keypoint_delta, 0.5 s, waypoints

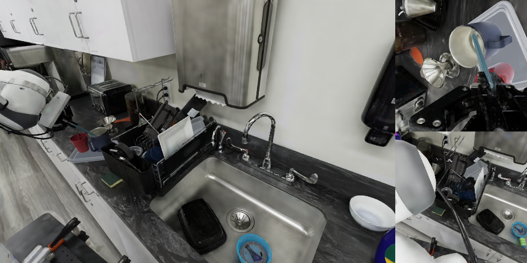R -567 393 752, 17 79 59, -36 61 -71, 10. Camera 605, -2 51 86, 100 4 0

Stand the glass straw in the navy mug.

R500509504493506495499494509
